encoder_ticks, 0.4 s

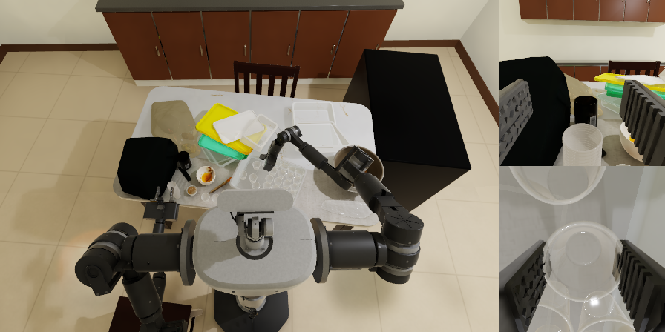R joints -38 89 33 -43 51 72 -42, 588 -91 42, 5 20 -98, 97 -26 0, 41. L joints -44 -103 96 -117 25 -26 -10, 373 397 200, 99 -7 12, -7 -100 0, 56. Camera -179 15 1399, 49 -1 -87, -2 -100 0
1615,3060,2424,1557,2624,2866,1566,41,1544,872,3144,718,2331,1754,1937,56

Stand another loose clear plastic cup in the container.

1613,3060,2424,1557,2623,2865,1566,56,1544,872,3144,718,2331,1754,1937,56
